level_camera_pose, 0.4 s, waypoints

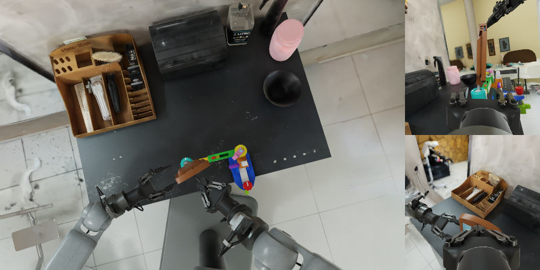R -14 848 -24, -60 62 51, 58 -11 81, 3. L -97 1006 -16, 86 4 50, 49 15 -86, 59. Camera 1150, 1 99 12, 100 -1 0
R496712244440562551558489581003 L476751246586504550549515414059

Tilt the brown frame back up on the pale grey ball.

L473752245586505550549515414060
